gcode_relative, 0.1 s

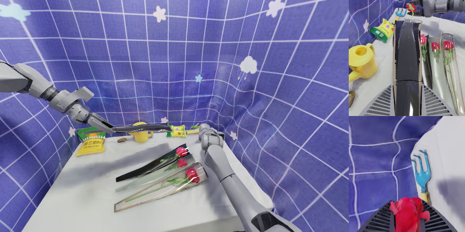R 762 -168 96, 90 -8 -43, -42 9 -90, 43. L 552 340 248, 20 -60 -78, -90 -43 10, 47. Base. Camera 43 26 619, 86 0 -51, 0 -100 0

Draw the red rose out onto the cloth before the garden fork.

T1 G91 G1 X2.1 Y-5.6 Z2.0 A-1.1 B0.2 C0.3 S39.6
T2 G91 G1 X-2.2 Y4.8 Z0.9 A0.0 B0.0 C0.0 S4.4
